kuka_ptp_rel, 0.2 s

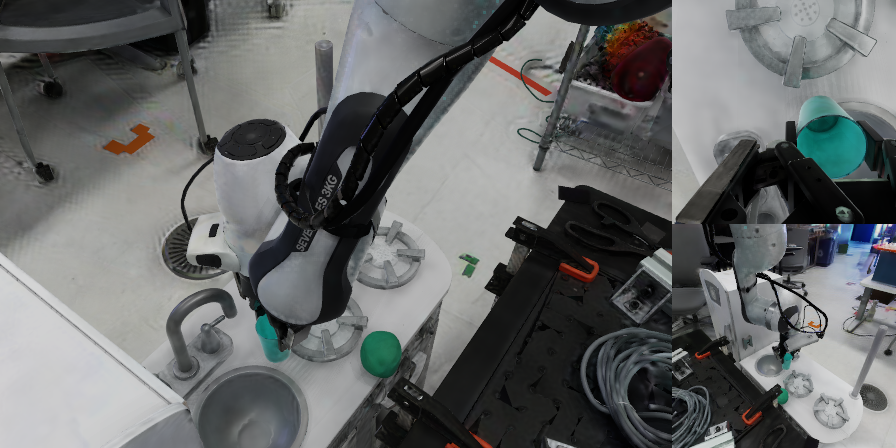R joints 1 65 5 -98 -16 163 -60, 590 87 91, -1 1 -100, -98 20 1, 49. Camera 237 390 813, 42 -53 -74, -78 -62 0

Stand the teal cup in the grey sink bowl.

PTP_REL {A1 5.93, A2 3.07, A3 -0.93, A4 4.05, A5 3.51, A6 -0.78, A7 7.56}
GRIP(9.6)
